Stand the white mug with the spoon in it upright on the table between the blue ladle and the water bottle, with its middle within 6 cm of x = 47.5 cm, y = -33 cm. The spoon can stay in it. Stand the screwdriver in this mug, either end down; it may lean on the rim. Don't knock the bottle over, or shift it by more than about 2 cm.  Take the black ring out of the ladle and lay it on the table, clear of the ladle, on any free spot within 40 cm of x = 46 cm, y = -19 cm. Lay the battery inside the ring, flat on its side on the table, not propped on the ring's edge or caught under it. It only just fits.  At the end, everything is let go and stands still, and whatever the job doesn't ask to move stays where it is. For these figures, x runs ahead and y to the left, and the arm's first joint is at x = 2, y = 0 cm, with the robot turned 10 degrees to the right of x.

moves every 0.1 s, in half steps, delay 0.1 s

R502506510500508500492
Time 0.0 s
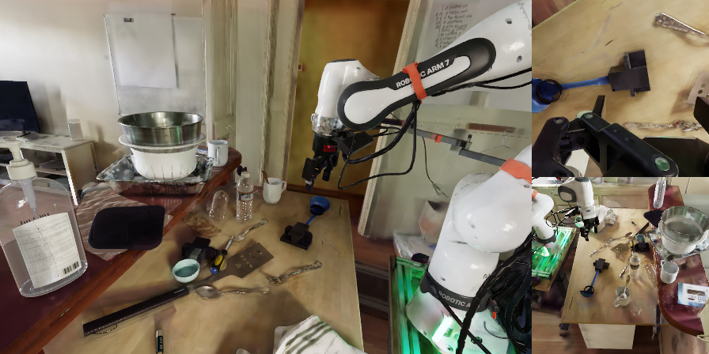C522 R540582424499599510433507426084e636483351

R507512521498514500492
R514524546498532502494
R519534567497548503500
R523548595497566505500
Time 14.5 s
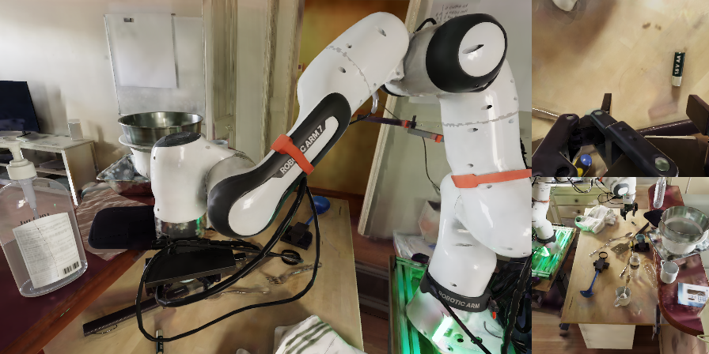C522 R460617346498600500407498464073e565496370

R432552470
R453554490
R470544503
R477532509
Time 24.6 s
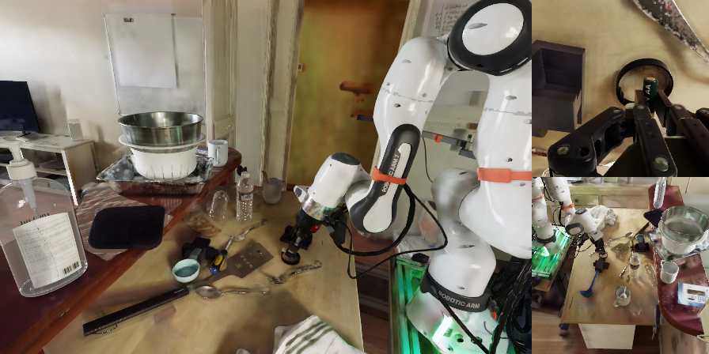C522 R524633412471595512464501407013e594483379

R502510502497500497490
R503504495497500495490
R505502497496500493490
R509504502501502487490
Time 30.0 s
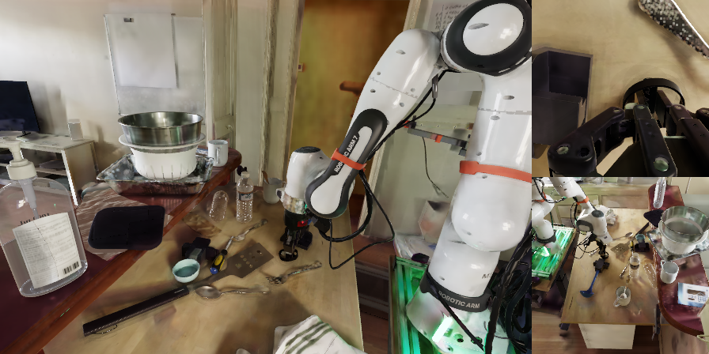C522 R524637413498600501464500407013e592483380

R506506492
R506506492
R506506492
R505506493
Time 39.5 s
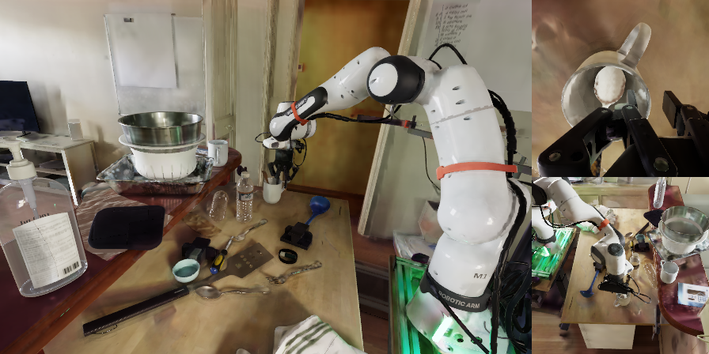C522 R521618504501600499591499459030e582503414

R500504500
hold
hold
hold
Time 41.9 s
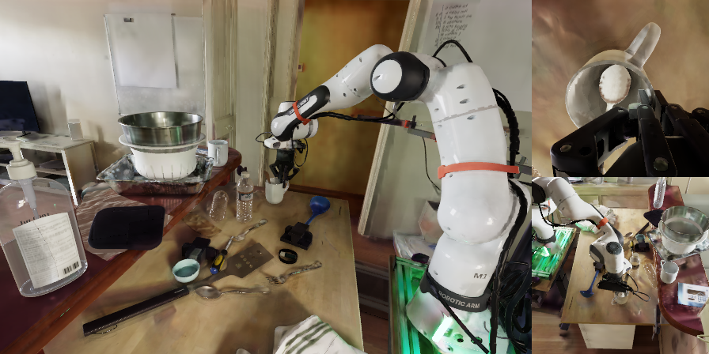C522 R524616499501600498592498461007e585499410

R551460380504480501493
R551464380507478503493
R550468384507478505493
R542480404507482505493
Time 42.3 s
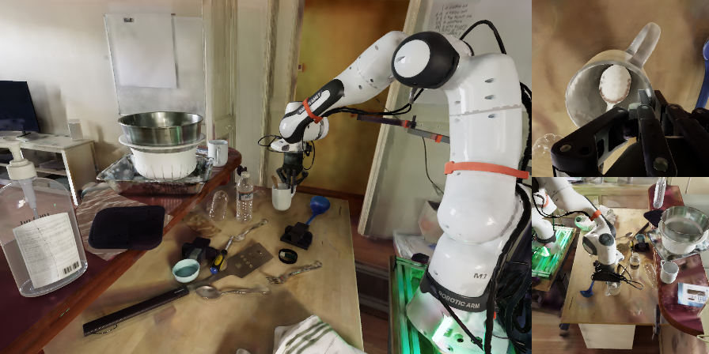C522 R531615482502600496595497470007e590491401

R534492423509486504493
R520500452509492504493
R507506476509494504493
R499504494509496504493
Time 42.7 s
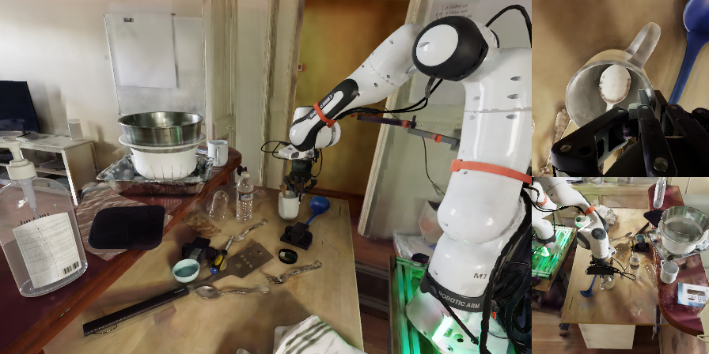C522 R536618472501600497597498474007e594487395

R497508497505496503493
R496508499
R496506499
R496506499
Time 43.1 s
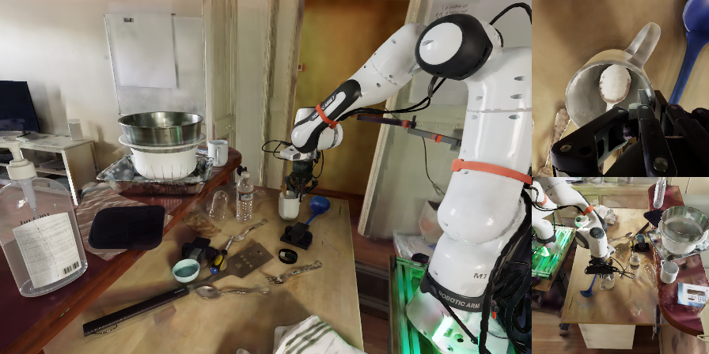C522 R536618472500600499597499475007e595486394

R496506499
R496506499
R496506499
R496506499
R496506499
R496506499
R496506499
R496506499
R496506499
R496506499
R496506499502498500519
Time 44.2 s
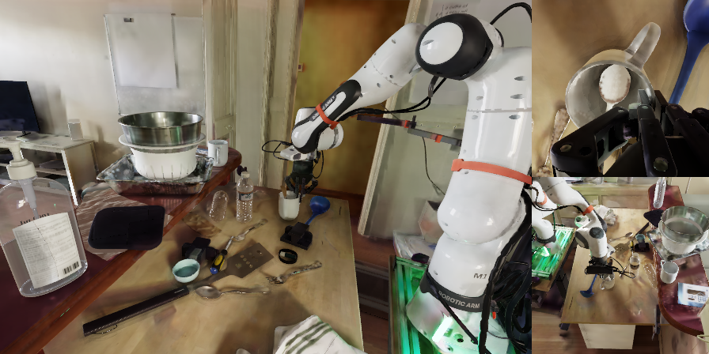C522 R536618472500600499597500475007e595486394

R496506499502498500519
R494506499502498500518
R491498504504498501509
R492492508
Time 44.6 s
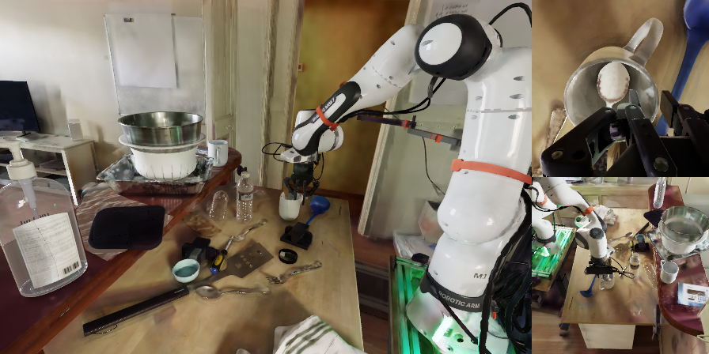C522 R536620471500600499597499476026e595486394

R494490508
R497492505
R497492503
R498492502
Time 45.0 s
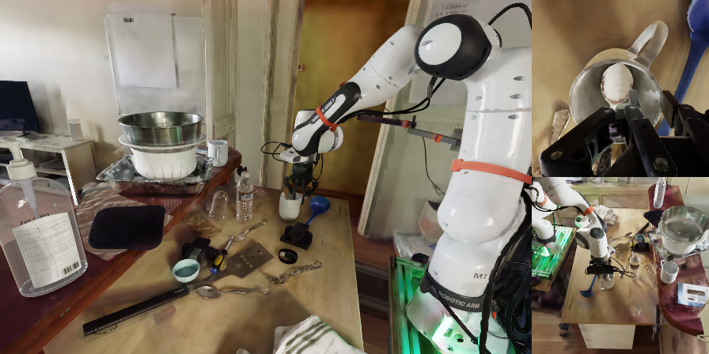C522 R536619472500600500597500476026e595486394

R498492502
R500494502
R500496500
hold
R502484500
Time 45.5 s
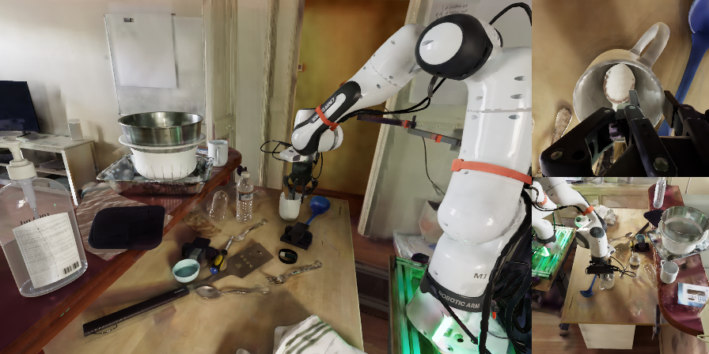C522 R535619472500600501597501476026e595486394

R502472500
R502444491
R500420484
R489408453
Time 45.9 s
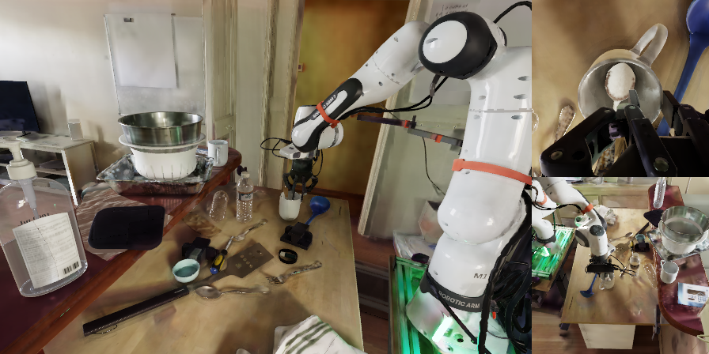C522 R535613472499600501597501476026e597485391

R481406424500502500500
R464428385502500500500
R455450352504500501500
R439480339504500501500
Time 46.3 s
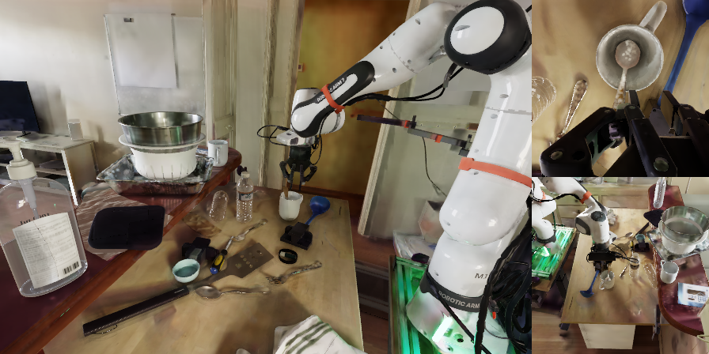C522 R529601463499600502597502476026e601482383

R429500340506500501500
R418516352507500503500
R407528367509500502500
R397536380509500504500
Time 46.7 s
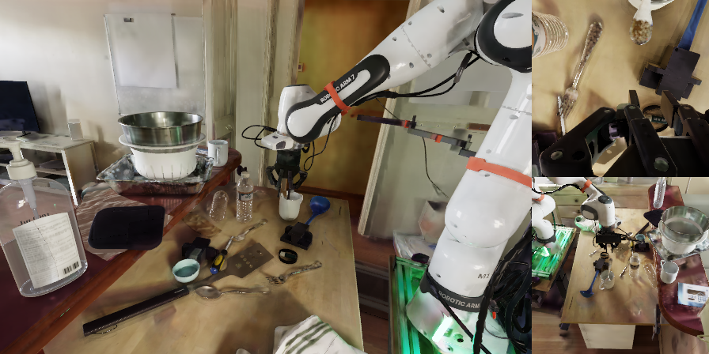C522 R514600436498600506597503478026e602480374

R389542388509500504500
R381548391507500505500
R374552395507502503500
R367552399505502503500
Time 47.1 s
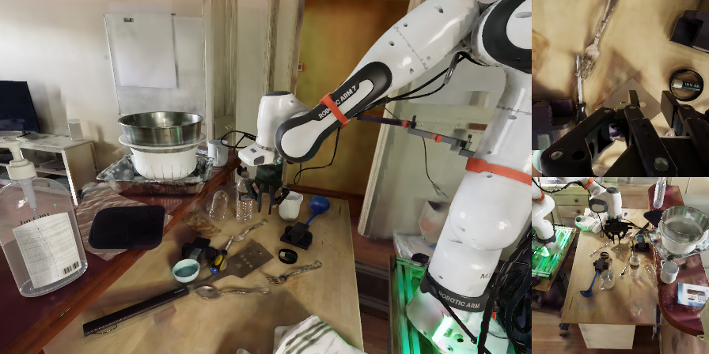C522 R499604418497599512598506479026e597481373

R361552400503502503500
R366552407503500503500
R376554415
R399560434500502502500
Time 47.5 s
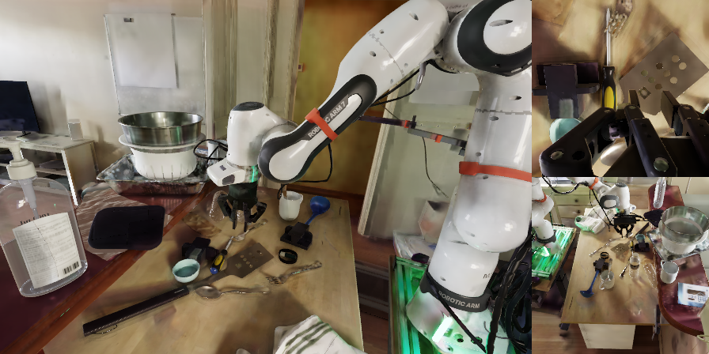C522 R483609404496599516598508480026e587484377

R417564451
R445560475
R463554490
R475538499
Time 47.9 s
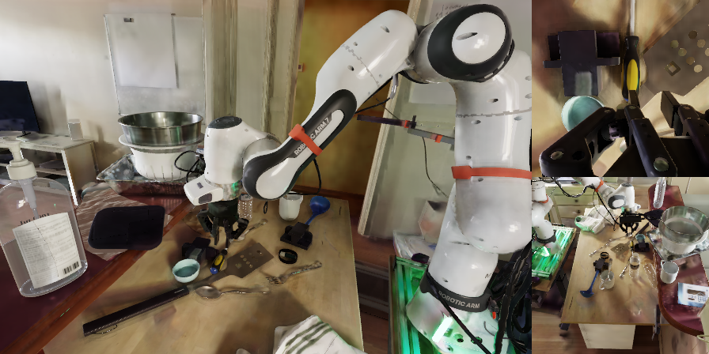C522 R473617395496599517598508480026e577489380

R482526504
R486516503
R488510501
R488510501
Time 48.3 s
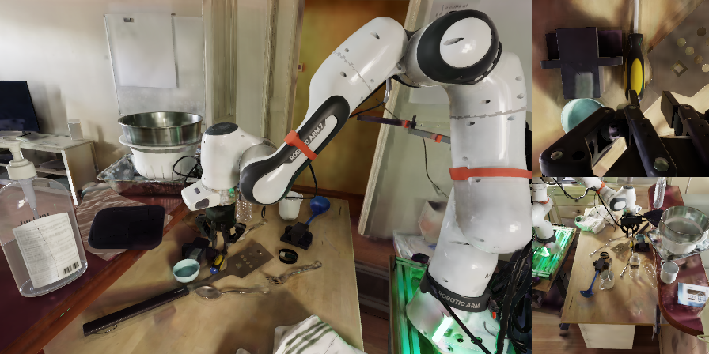C522 R472618396496599516598507479026e575491381

R488510501
R490510500
R494510499
R496506501
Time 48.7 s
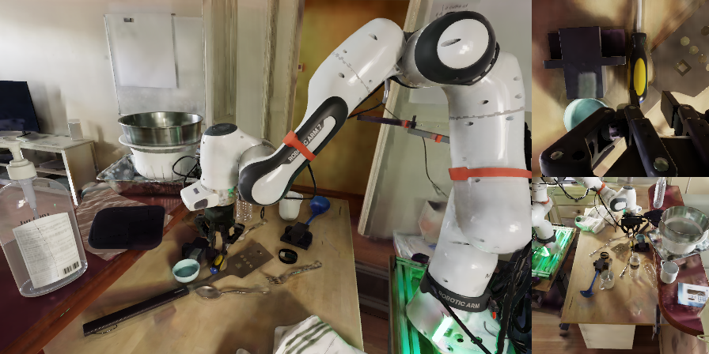C522 R471619396495599516597508479026e574491382

hold
hold
hold
hold
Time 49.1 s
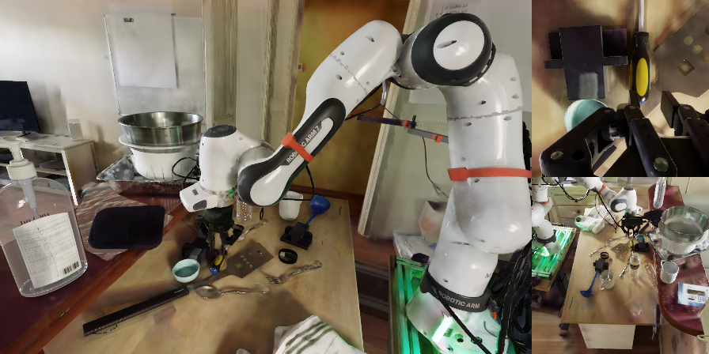C522 R470620396495599515597508479026e573492382

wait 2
R500510500500500500517
R498522500500498500517
R496542501500498500514
R495560503498500500505
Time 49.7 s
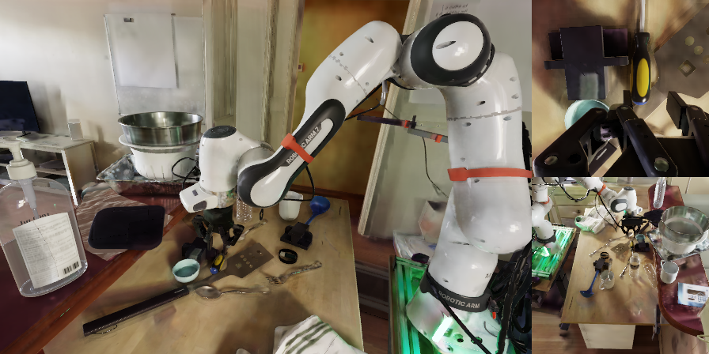C522 R470622396495599516598508479043e572493383

R495564503
R493560506
R493552506
R491544506
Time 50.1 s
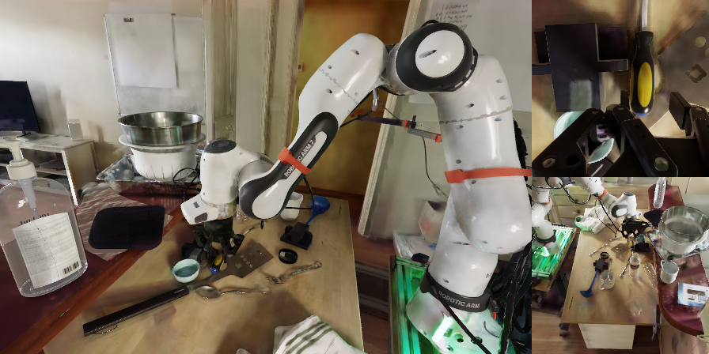C522 R470631397495599515597508479043e568496385

R491536504
R491530504
R492520502
R494512501
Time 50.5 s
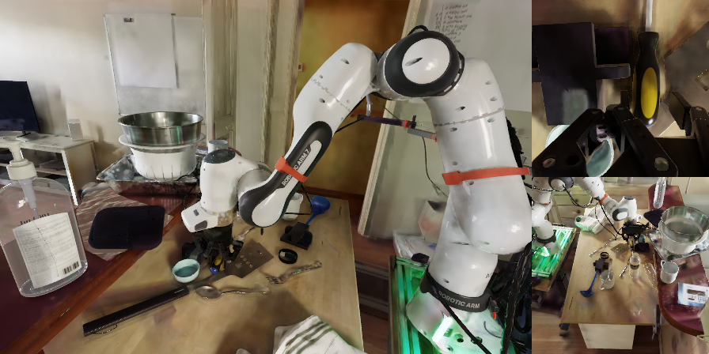C522 R470635398495599515597508479043e566498386

R494504499
R496502499
hold
hold
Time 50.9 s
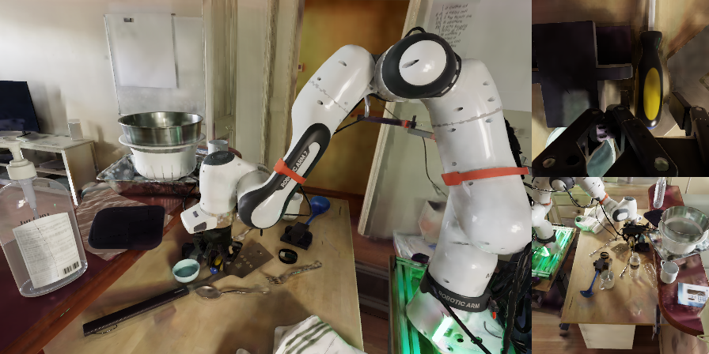C522 R469636398495599515597508479043e565499386

hold
hold
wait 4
R500498500502498500460
R500498500502498500460
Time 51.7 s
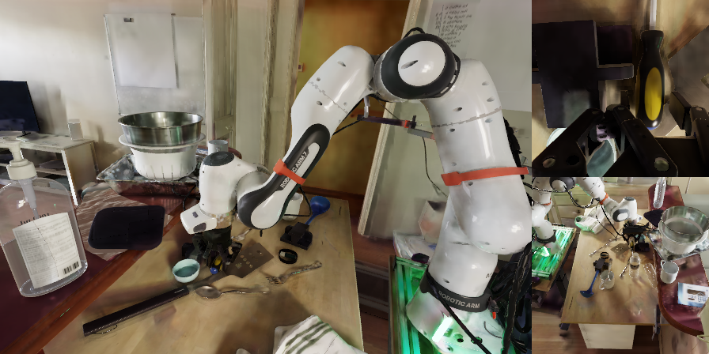C522 R469636398495599515597508479039e565499386

R500500500500500500461
R502500500500500500470
R502500502500500500479
R502500502500500500480
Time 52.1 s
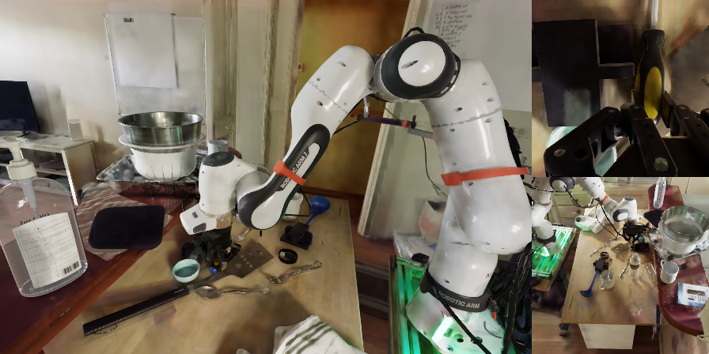C522 R469636398495599515598508480020e565499386

R502500502500500500480
R502500502500500500480
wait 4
R508486498
R512472497
R520452496
R529432493
R539408491
R547392489
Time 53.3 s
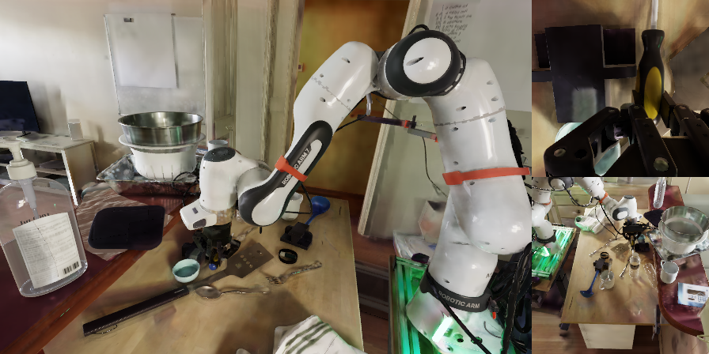C522 R469631398493598516597511479020e568496385

R554382511493502497490
R558380532490506500490
R563386570475516508490
R565394598464526512490
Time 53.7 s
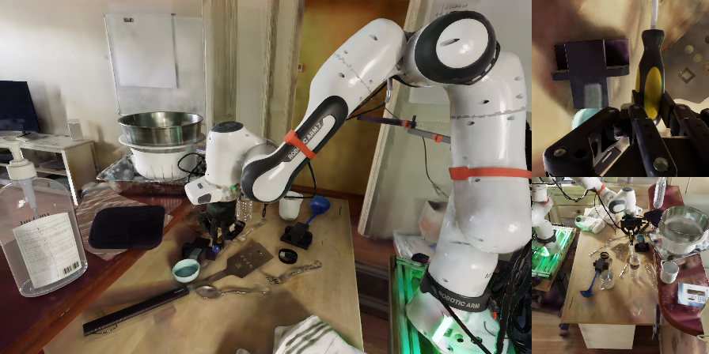C522 R472614402491599511596512473020e578489382

R567400616455534518490
R564404621451536521490
R556406614450536524490
R549406608448534524490
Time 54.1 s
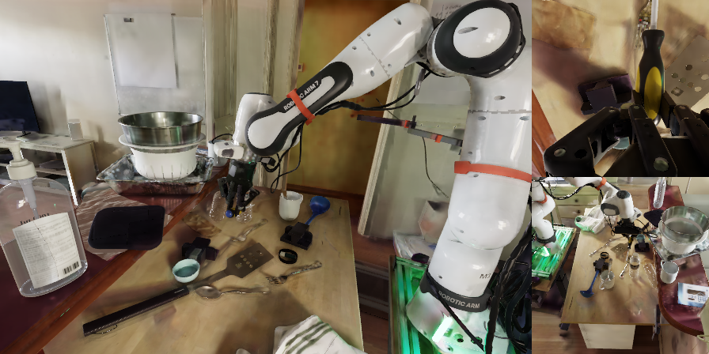C522 R481601425480598492585513450020e589485383

R538404604446534526490
R530400606447534528490
R526400609447534530490
R526402609445534531490
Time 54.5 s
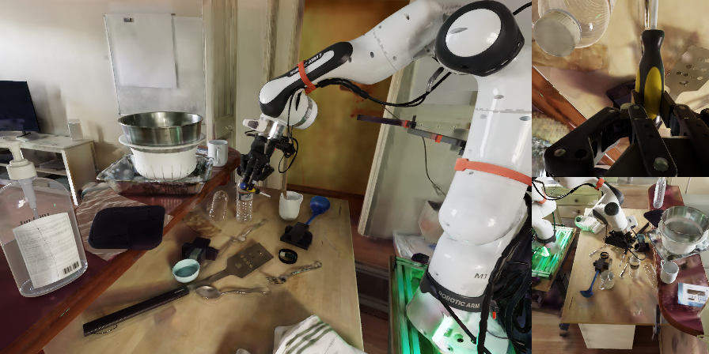C522 R488590442466591476572509431020e594484386

R531410610446534533490
R534418613446532533490
R540434606450530532490
R542444597452528531490
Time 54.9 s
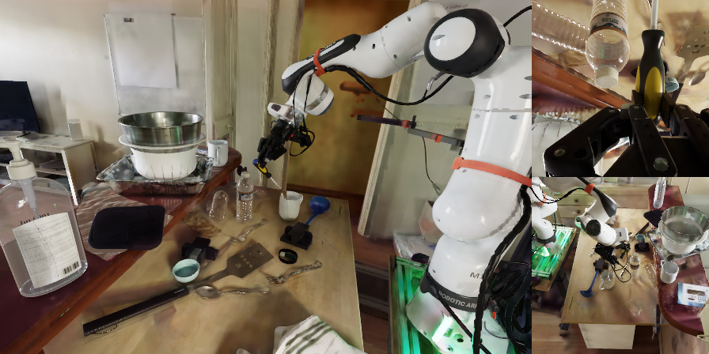C522 R497578461448578465553497415020e597485393

R539458573459522530490
R535468556465518526490
R522472534474510522490
R511474520482506518490
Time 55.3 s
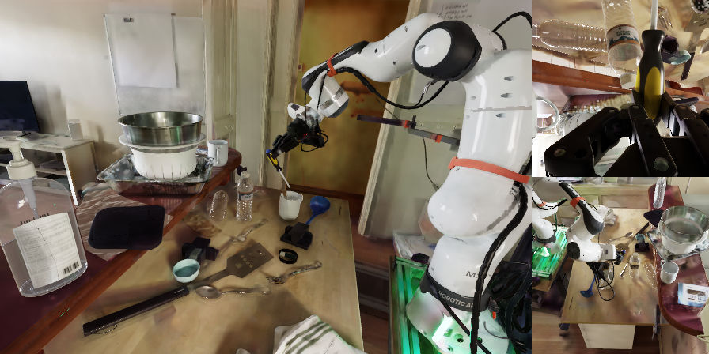C522 R507575475434564461540485409020e600488400

R495472505489500515490
R485472497493496514490
R482472492496496511490
R482472492496496511490
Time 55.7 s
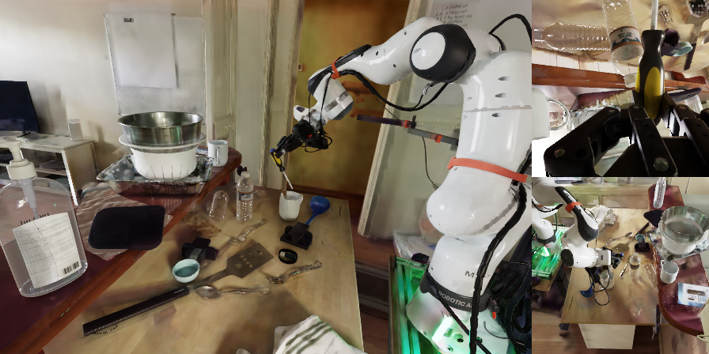C522 R510575477431561460537482409020e600489402

R482474492496496511490
R482474492496496511490
R487478495498496509490
R491488498499496506490
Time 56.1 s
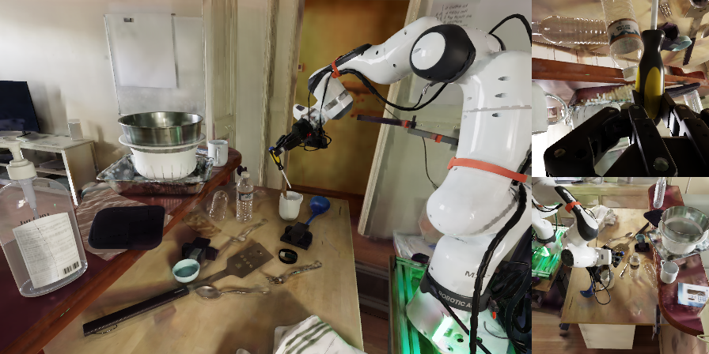C522 R508572476430558459538481409020e600489403

R496494499
hold
hold
hold
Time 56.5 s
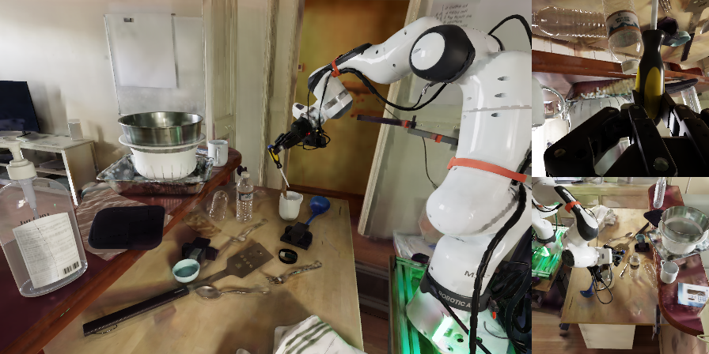C522 R507571476429557458539482410020e600489403

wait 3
R502514500
R504528499
R508554500
R512574499
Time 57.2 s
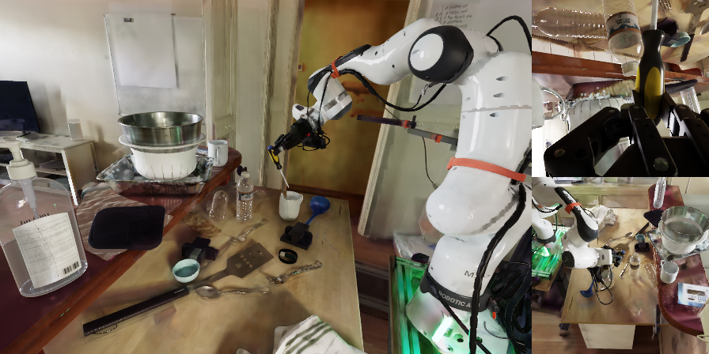C522 R507573476429556457540482410020e600490404

R518588500
R523596501
R525592501
R527584500
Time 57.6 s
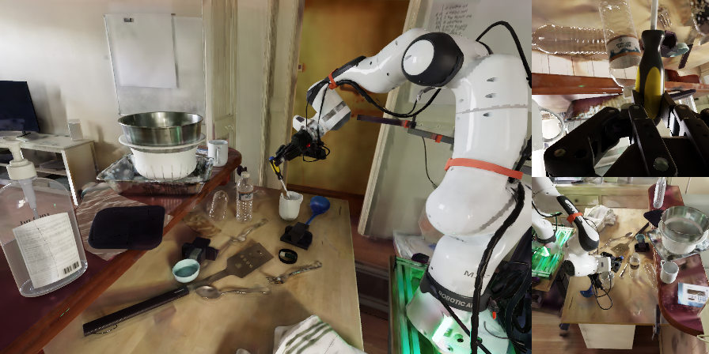C522 R510584476430555456541481411020e599492408

R525570501
R523558501504504499490
R520548500504504499490
R518542500503504497490
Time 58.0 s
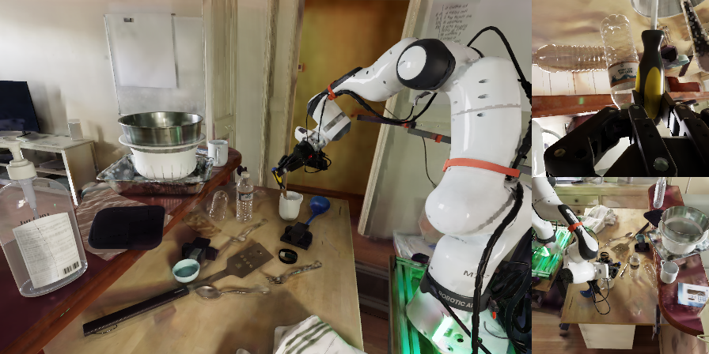C522 R512594476429555455541481411020e599494412

R514530499505504497490
R510520500505504497490
R508514498505504497490
R508512498503504495490
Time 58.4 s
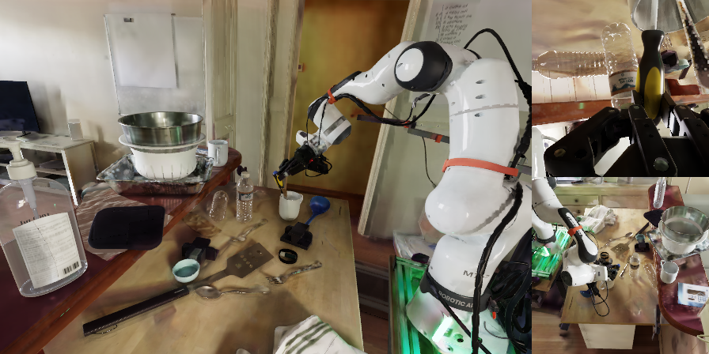C522 R514597476429554455542481411020e599495413

R508512498503504495490
R508512498503504495490
R507508496503504497490
R505504495
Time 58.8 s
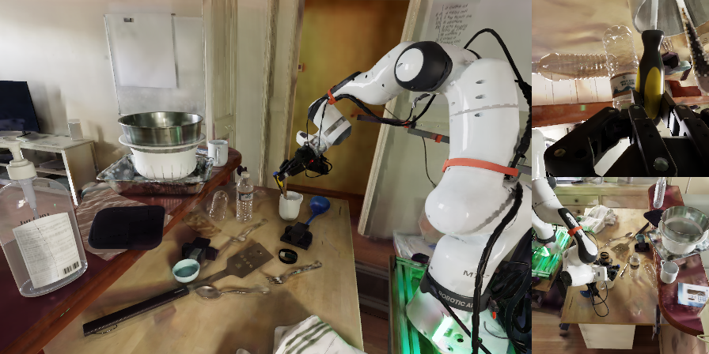C522 R514598477429555457540482410020e599495413

R503500493
R501496494
R499494496
R500494498
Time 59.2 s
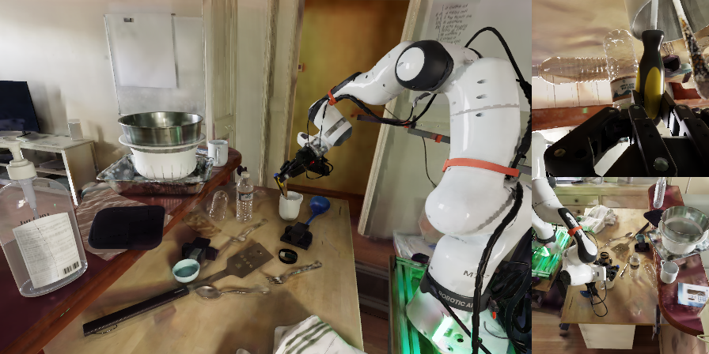C522 R515599476429556458540482410020e599495412

hold
hold
hold
hold
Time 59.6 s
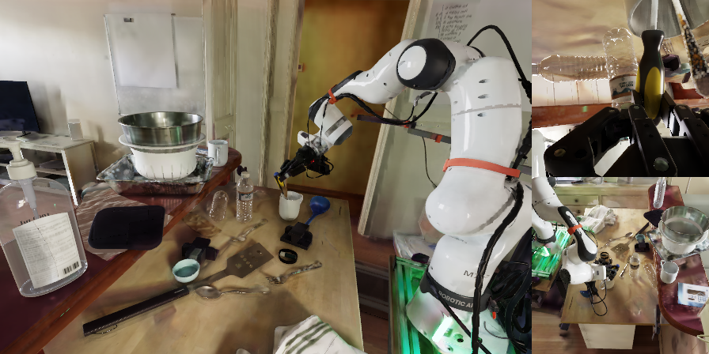C522 R515598476429556458539482410020e599494412

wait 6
R498502502500500500518
R498502502500500500518
R498502502500500500518
R498502502500500500510
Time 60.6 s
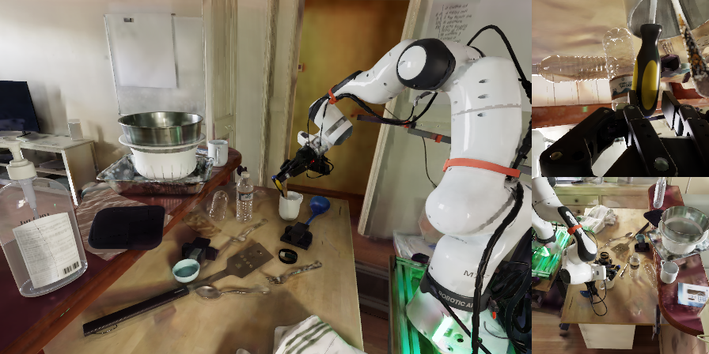C522 R515598476429556458539482410032e599494412

R508494506
R517488513
R533464521
R547442528
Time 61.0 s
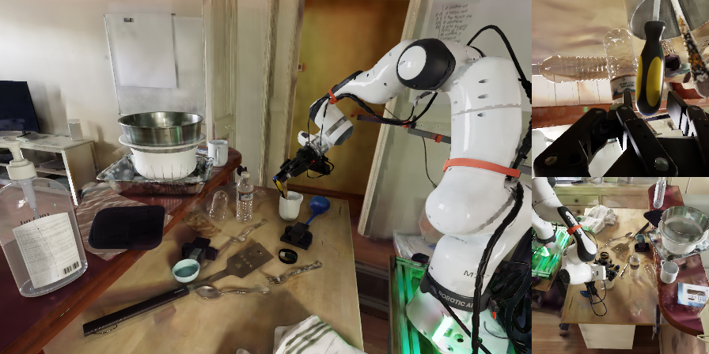C522 R515598477429556459539483409038e600494411

R554414529
R559394524
R553398517497496495500
R547408508494496493500
